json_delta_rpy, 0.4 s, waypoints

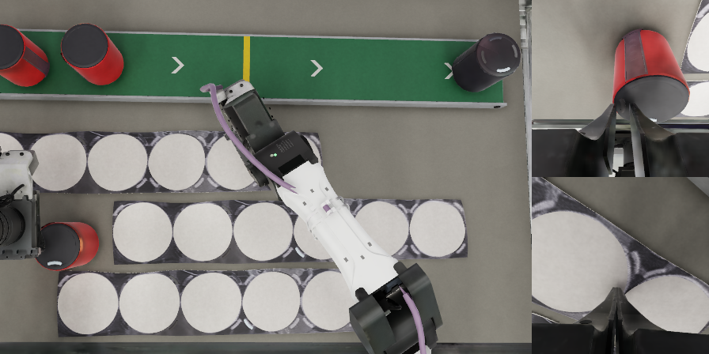R 430 -27 18, 29 18 -94, 51 -86 -1, 0. L 269 338 115, 8 0 -100, 2 -100 0, 15. Camera 303 -12 878, 10 -3 -99, 1 -100 3

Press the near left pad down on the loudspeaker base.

{"right": {"position": {"x": -3.1, "y": -4.0, "z": -13.9}, "rotation": {"roll": -0.4, "pitch": 0.7, "yaw": 0.5}}, "left": {"position": {"x": 0.1, "y": 5.9, "z": 11.3}, "rotation": {"roll": 0.0, "pitch": -2.3, "yaw": 0.0}, "grip": 0.16}}
